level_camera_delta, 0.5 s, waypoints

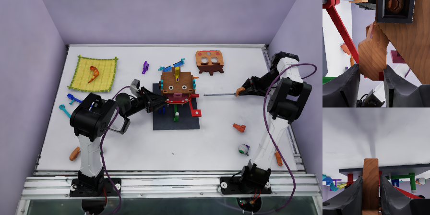R 397 897 588, -46 88 -4, 1 -5 -100, 16. L 21 835 508, 85 2 52, 0 -100 4, 27. Camera 954, 1 87 49, 100 -1 0

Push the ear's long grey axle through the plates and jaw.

R412450499504498498484 L500499499500499500473
